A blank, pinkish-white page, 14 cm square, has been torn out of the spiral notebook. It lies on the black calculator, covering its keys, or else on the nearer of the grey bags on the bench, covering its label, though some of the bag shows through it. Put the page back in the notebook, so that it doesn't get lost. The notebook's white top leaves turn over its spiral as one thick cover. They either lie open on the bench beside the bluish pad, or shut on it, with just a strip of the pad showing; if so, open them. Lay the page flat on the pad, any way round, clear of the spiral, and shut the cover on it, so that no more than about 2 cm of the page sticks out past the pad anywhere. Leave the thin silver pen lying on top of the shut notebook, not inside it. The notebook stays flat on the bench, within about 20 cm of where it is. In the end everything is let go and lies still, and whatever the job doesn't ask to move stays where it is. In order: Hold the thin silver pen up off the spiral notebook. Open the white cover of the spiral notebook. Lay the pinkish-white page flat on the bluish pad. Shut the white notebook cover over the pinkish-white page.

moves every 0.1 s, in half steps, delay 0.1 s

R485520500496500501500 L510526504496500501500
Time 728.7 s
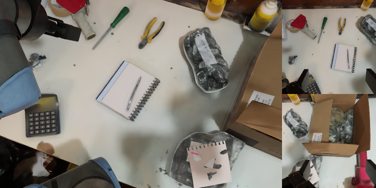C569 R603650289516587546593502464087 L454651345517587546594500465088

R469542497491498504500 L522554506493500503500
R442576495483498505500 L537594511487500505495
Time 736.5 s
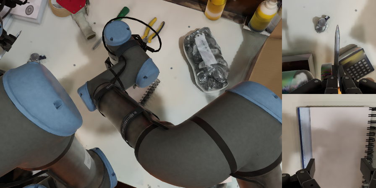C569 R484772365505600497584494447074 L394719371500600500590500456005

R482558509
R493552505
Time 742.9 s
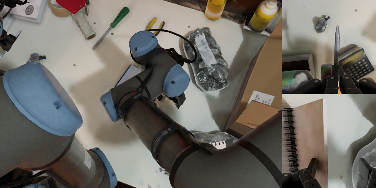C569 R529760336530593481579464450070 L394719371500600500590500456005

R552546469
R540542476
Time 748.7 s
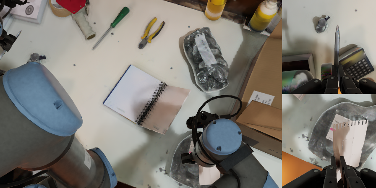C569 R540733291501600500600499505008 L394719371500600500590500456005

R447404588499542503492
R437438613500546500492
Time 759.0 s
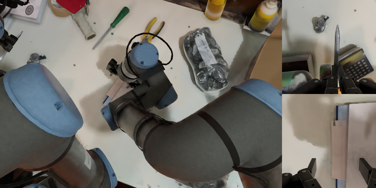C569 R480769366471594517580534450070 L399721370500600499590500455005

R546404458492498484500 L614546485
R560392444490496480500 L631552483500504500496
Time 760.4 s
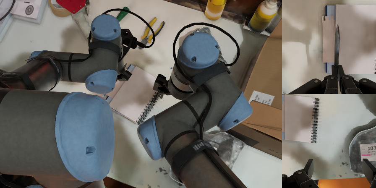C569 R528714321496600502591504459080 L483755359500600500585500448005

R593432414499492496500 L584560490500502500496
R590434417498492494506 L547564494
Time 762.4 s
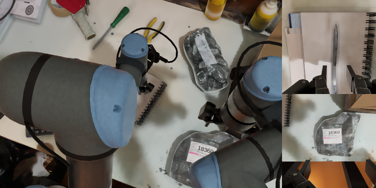C569 R551696299500600500594500466087 L495765357500600499585500447045

L501402502500500500517
L501398502500500500532
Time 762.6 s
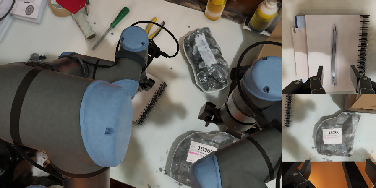C569 R551696299500600500594500466087 L495758357500600499585500447059

L501398502500500500519
L500414500500500500525
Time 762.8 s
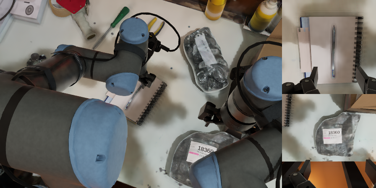C569 R551696299500600500594500466087 L495749357500600499585499447076

L500430500502500499512
L500462500502500499509
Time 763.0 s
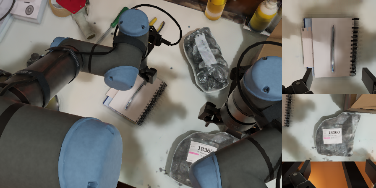C569 R551696299500600500594500466087 L495741357500600500585500447088

L501482502
hold
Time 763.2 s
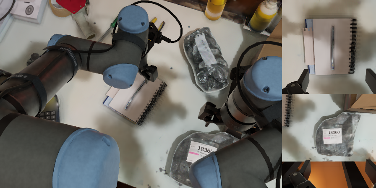C569 R551696299500600500594500466087 L495740357500600500585500447087

hold
hold
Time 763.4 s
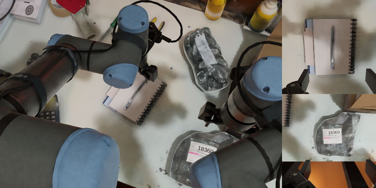C569 R551696299500600500594500466087 L495740357500600500585500447087

hold
hold
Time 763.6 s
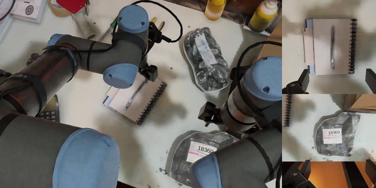C569 R551696299500600500594500466087 L495740357500600500585500447087

hold
hold
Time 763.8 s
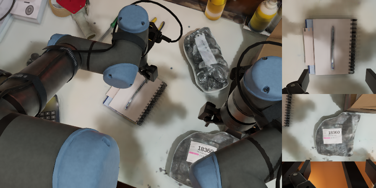C569 R551696299500600500594500466087 L495740357500600500585500447087

hold
hold
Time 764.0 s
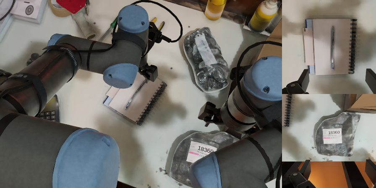C569 R551696299500600500594500466087 L495740357500600500585500447087

hold
hold
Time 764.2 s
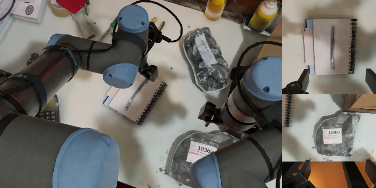C569 R551696299500600500594500466087 L495740357500600500585500447087

hold
hold
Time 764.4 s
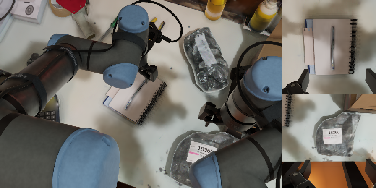C569 R551696299500600500594500466087 L495740357500600500585500447087

done
